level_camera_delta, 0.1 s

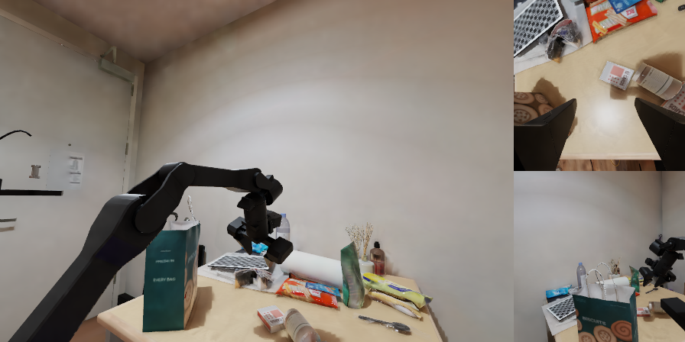R 12 184 595, 10 86 50, 76 26 -60, 69. Camera 387, 0 -10 100, 100 -3 0

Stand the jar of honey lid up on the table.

R530516498495465478507
